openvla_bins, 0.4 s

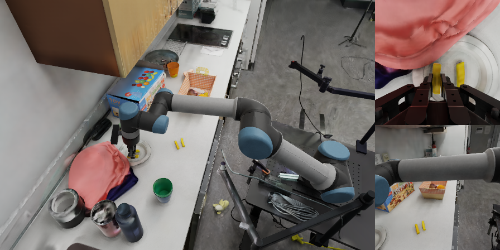R -257 138 1166, -10 68 73, -8 -73 68, 12. Camera 1188, 0 -68 -73

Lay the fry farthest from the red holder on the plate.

128 131 131 128 128 128 0
